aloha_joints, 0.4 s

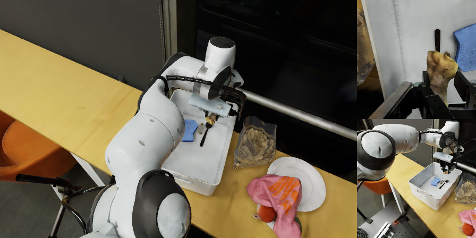R joints 33 64 -51 -54 44 104 -5, 775 101 183, 0 -2 -100, 3 100 -2, 41. Camera 231 -3 918, 53 24 -81, 41 -91 -1
[0.568, 1.122, -0.883, -0.948, 0.761, 1.807, -0.095, 0.46]

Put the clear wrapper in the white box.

[0.567, 1.177, -0.843, -0.996, 0.805, 1.902, -0.135, 0.00]
